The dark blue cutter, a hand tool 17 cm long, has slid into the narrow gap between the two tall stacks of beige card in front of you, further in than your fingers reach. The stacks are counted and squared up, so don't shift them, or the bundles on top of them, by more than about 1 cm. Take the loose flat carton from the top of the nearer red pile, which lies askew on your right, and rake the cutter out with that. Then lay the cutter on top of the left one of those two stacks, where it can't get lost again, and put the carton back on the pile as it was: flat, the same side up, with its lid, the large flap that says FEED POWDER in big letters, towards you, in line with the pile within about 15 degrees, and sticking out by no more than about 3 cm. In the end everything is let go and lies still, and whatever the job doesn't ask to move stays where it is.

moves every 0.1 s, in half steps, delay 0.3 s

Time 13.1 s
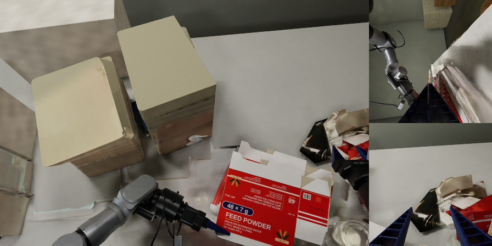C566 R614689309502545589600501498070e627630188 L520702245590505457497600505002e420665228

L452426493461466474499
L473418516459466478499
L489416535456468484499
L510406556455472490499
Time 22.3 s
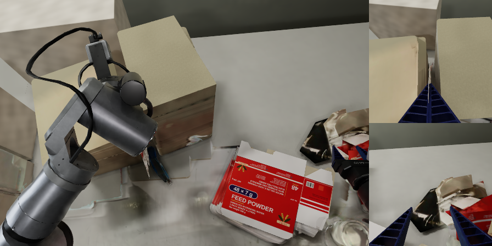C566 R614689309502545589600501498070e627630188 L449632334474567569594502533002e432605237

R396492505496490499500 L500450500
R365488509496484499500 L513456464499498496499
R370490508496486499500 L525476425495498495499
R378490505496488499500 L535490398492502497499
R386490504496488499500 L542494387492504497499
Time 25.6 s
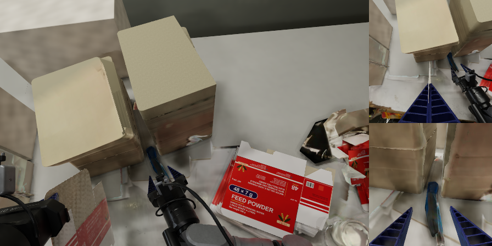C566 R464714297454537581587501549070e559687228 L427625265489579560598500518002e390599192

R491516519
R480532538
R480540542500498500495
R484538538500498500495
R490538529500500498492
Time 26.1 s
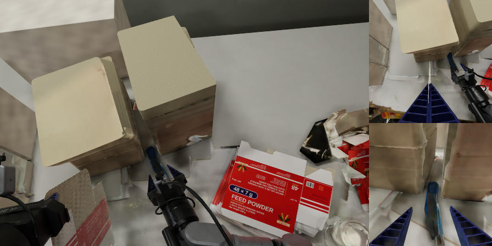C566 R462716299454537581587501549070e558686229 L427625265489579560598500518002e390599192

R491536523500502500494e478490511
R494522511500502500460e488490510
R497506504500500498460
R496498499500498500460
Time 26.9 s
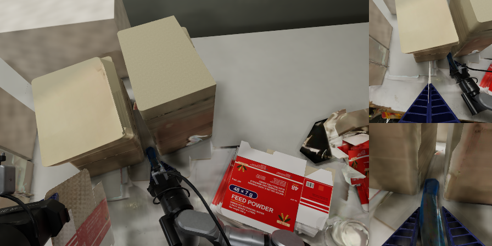C566 R459726307454537580587501550040e552684231 L427625265489579560598500518002e390599192

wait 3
R508484485
R517468468
R524458445502494500490
R524454429502492500490
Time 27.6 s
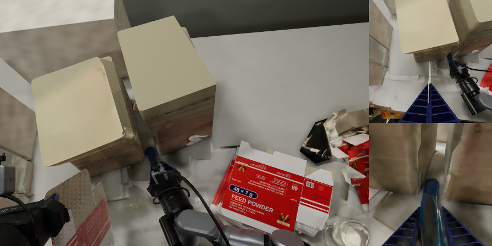C566 R459725306454538580587501549040e553684231 L427625265489579560598500518002e390599192

R520444428500488502490
R509428435500482502490
R499406453500478500490
R485388464502474502490
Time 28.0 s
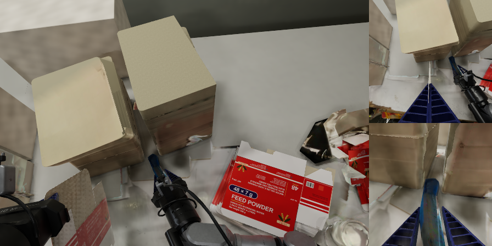C566 R464717295451537579585500553040e561684231 L427625265489579560598500518002e390599192

R479372477504472503490
R481376479502472502490
R480370487504472503490e512444542
R481370491504470503490e508442540
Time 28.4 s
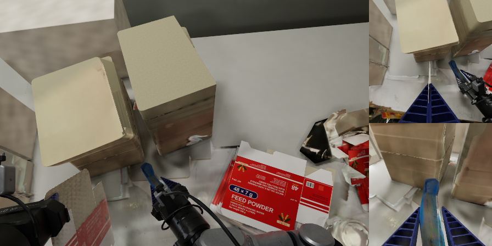C566 R463700285439539569575501566040e569678236 L427625265489579560598500518002e390599192

R484368498504472503490
R483366504506474503490
R479368509504482503490
R479372517504488503490
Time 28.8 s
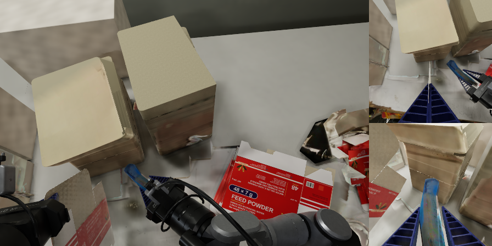C566 R458673281424539551556502583040e571663247 L427625265489579560598500518002e390599192

R477374521504494503490e460434527
R476376525504498503490e450436523
R482424512
R497470508
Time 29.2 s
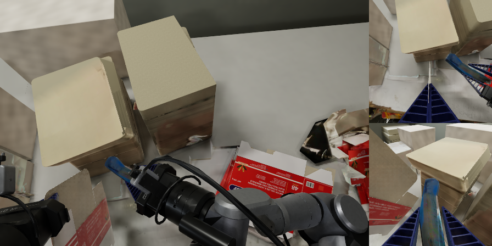C566 R454649282418538543547501588040e568648254 L427625265489579560598500518002e390599192

hold
hold
hold
hold
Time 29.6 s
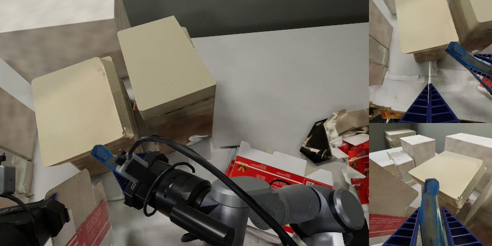C566 R452639284418537543547501588040e561642256 L427625265489579560598500518002e390599192

hold
R470502538500504500490
R439506574500506500490
R423510586498506500490
R425512588498508500490
R425510588500510498490
R425512588500508498490
R430512581500508500490
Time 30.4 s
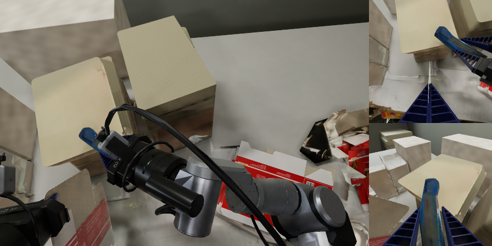C566 R440640297419537546549501587040e552640256 L427625265489579560598500518002e390599192

R440516578498508500490
R458520551
R479522531
R490524515
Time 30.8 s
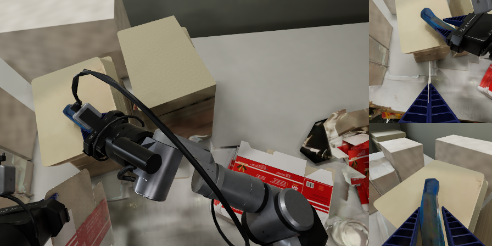C566 R425642314421537550554500584040e536635253 L427625265489579560598500518002e390599192

R491524507
R495516503e502494500
R498508500e506492503
hold
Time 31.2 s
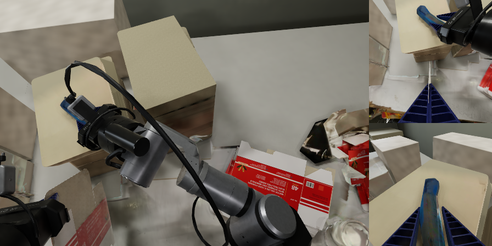C566 R420647320422537551555501584040e527633250 L427625265489579560598500518002e390599192

hold
R498500500502502500520
R498500500502502500520
R498500498500500500518
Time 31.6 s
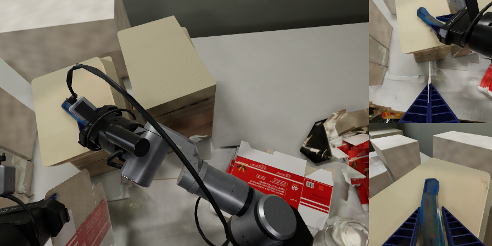C566 R420648320422537551555501584040e528632250 L427625265489579560598500518002e390599192

hold
hold
hold
hold
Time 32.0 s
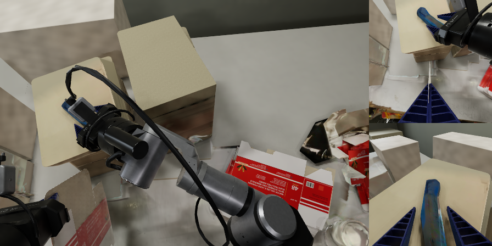C566 R420648320422537551555501583059e528632250 L427625265489579560598500518002e390599192

R500498500
R500494500
R513472496
R526450490
R532436488
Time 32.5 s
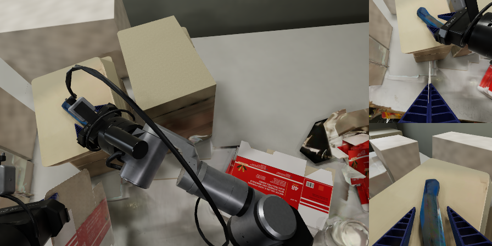C566 R420648320423537552556500583059e529631251 L427625265489579560598500518002e390599192

R528438486e536464513
R517462492e523472507
R504488499
R498502498
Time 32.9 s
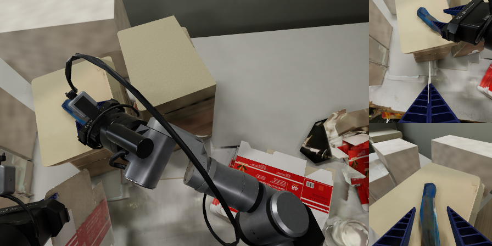C566 R426637318423537551556502583059e533628252 L427625265489579560598500518002e390599192

hold
hold
hold
R550492503500504500500
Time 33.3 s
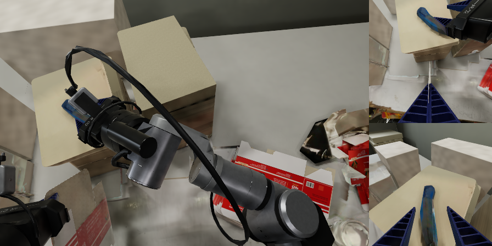C566 R426636318423537552556500583059e537626254 L427625265489579560598500518002e390599192

R602482508500508500500
R631482515500512498500
R624482506498510498500
R627484504498512498500
R630488507498516500500
R632494507500520498500e588522490 L551488509506518501499
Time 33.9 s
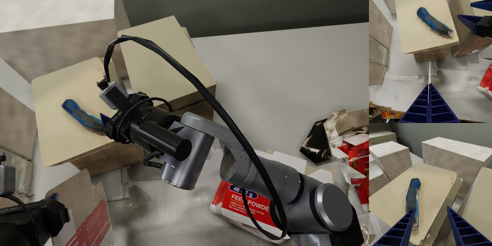C566 R446633320427538556561501579059e552627256 L427625265489579560598500518002e390599192

R634498507498522498500e583524486 L605476517510536501499
R635498505498524500500 L628472522516546502499
R636498507500524500500 L626474524518546501499
R635504505500522498500 L624478526522546501499e519506549
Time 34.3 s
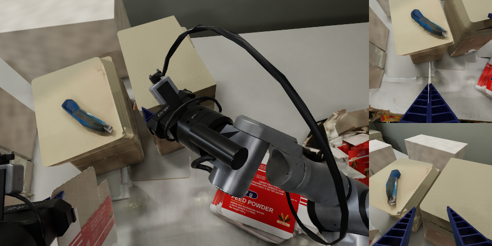C566 R474631322435540565571500571059e572628255 L434624266494578563599500510002e391598194

R637506503498522498500 L623480528526546500499e517514551
R637508501498520500500 L617490527529546498499
R639508502498520500500e576514448 L611494526533546499499
R637512499498520500500e573514444 L602504523533544499499
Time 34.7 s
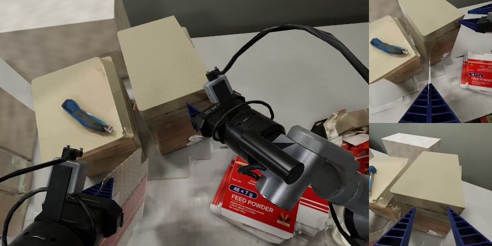C566 R502631323447541574582501558059e590630249 L460619272516568572597502477002e395598204

R636512497498518500500 L596510518533544497499
R638514497498516498500 L587518510535542497499
R638516497498516498500 L580526503535542497499e487560520
R638518497498516500500 L571538496535542497499e482572516
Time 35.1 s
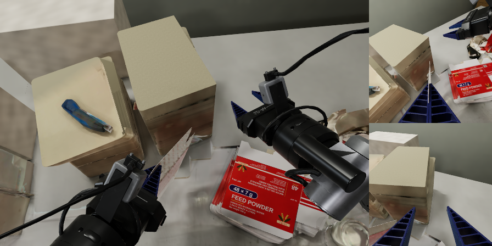C566 R530633323458543580589501546059e606631238 L483617277542549577585510448002e395603209

R640518498498516500500e548494416 L564544491535540495499
R640518498498516498500e537504426 L553554479537538497499
R636516497498516500500 L546564472535536497499
R636514497500518500500 L537570467533534497499
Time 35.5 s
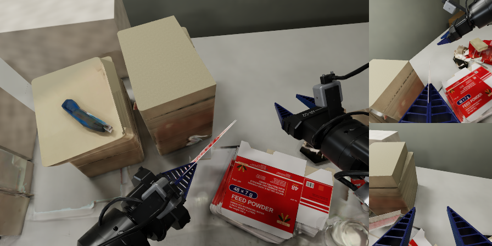C566 R557637323467544584593501536059e619628221 L499621278566526571566525429002e392615212

R640516498500518500500 L529572466533532497499
R642520496498518500500 L522576461535530495499
R642518496498518502500 L518580462535528493499e503618464
R642516496498516502500 L512590457537528495499
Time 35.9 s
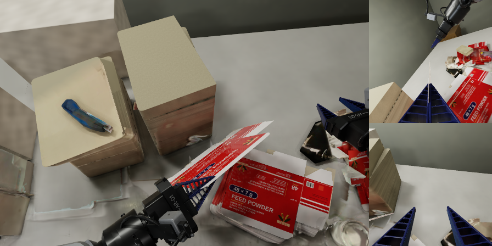C566 R588641322478545587597500525059e624633208 L510634272585504553545548425002e389635210

R642516494498518502500 L510596455539528495499
R585510496498512502500 L508600455541528496499
R529504498 L508600457541528498499
L507596465540530502499
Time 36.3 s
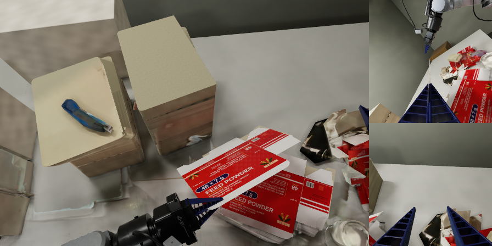C566 R613644321487546588599500515059e625638204 L514647263593489534532566432002e390654204

L510590471542530504499
L512580484543530508499
L516572488541532512499e543500565
L516558498540532514499e548486576
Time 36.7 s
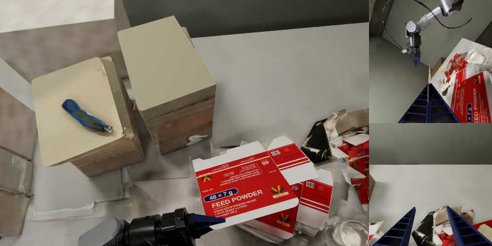C566 R620644321489547588599501511059e625638203 L516666253598481507520585451002e396667204

L518552505540534516499
L519544511542534514499
L518538515542534514499
L518534519540534514499
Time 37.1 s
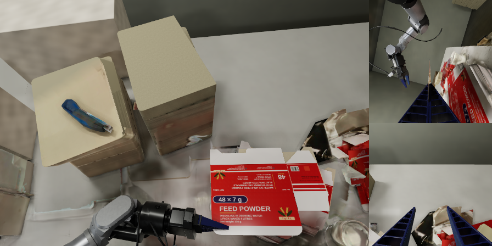C566 R620644321489547588599501511059e625638203 L519680249597491479504597476002e406668216

L517532521540534514499
L512518516525518508499
L505504511508504503499
L497502504
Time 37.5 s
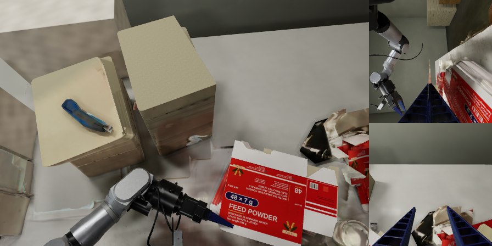C566 R620644321489547588599501511059e625638203 L523688250588510454492599506002e419664229

hold
hold
hold
L503514521503502505499
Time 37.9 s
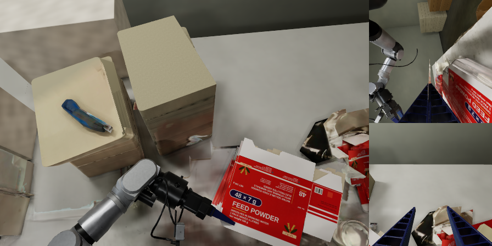C566 R620644321489547588599501511059e625638203 L524689252586515450490599514002e426661234

L507530539507502511499
L510534544508500513514
L507532537508500513505
L507536523506494515508
L506540513505484519500
L504544503505478521515e443486490
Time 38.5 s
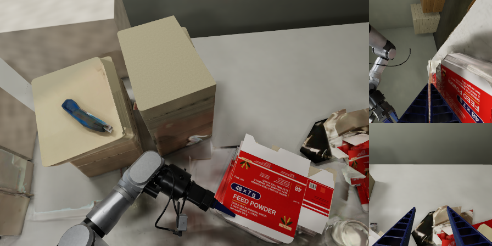C566 R620644321489547588599501511059e625638203 L525694258583524450483597518007e432659237

L504544499503478521511e445484490
L505546497503478521516
L506544499505478519511
L503526494503488510506
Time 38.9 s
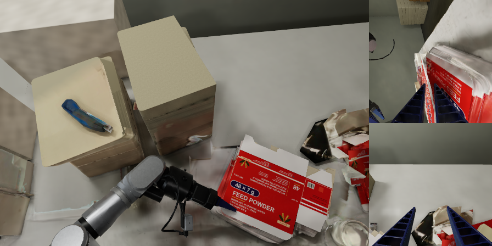C566 R620644321489547588599501511059e625638203 L527703262585537462467593518019e428657236

L501506492
hold
hold
hold
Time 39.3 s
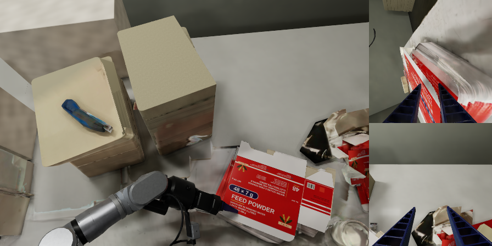C566 R620644321489547588599501511059e625638203 L528710262584547473456589515032e422655235

L481500507500496500500
L460502512500490500500
L451502515498488500500
L454502514498490500500
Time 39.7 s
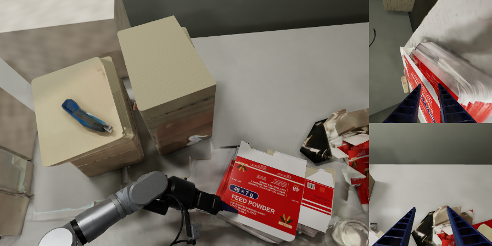C566 R620644321489547588599501511059e625638203 L527710262584547474456588515032e421655234

L448488513498488502500
L442476508498486502500
L439452505498484502500
L433436501495482503500
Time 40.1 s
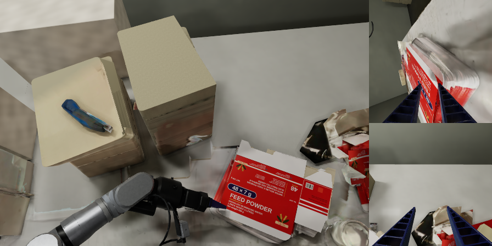C566 R620644321489547588599501511059e625638203 L516710266586547481454588510032e412652230

L431426500497482504500
L433426501499482504500
L462458499500490502500
L490486499
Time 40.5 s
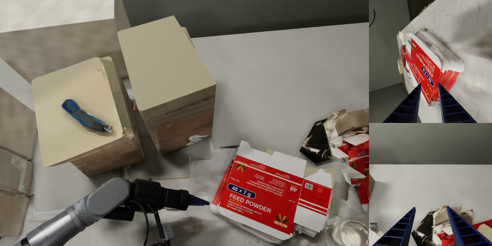C566 R620644321489547588599501511059e625638203 L503700267587549490451587503032e402645224

L503500496
hold
hold
hold
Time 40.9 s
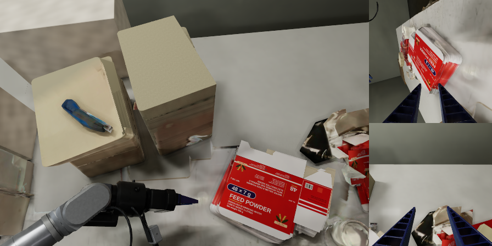C566 R620644321489547588599501511059e625638203 L496693267586550495450586499032e395637219

hold
hold
hold
hold
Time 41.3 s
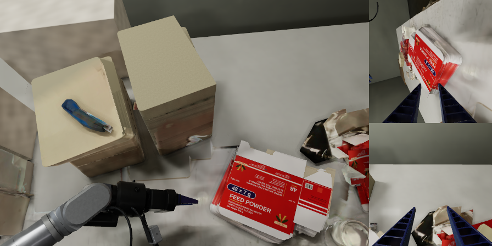C566 R620644321489547588599501511059e625638203 L497693267586550495450586499032e395637219

hold
hold
hold
hold
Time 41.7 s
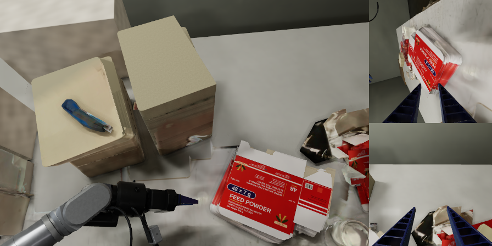C566 R620644321489547588599501511059e625638203 L497693267586550495450586499032e395637219

hold
hold
hold
hold
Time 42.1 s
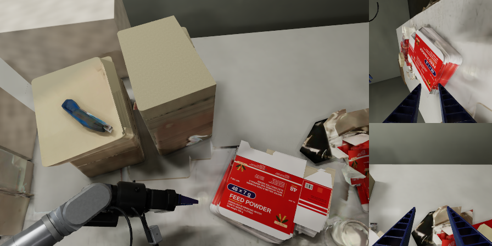C566 R620644321489547588599501511059e625638203 L497693267586550495450587499032e395637219

done
